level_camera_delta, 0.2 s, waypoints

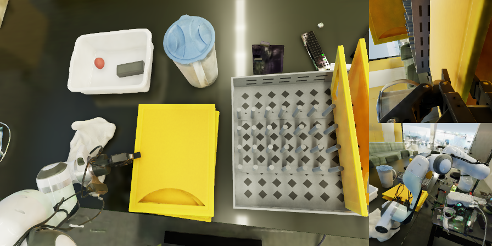R -378 830 116, 94 23 25, -24 97 1, 28. Camera 906, -23 94 26, 97 24 0

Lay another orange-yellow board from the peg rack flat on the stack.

R499480500500502520535
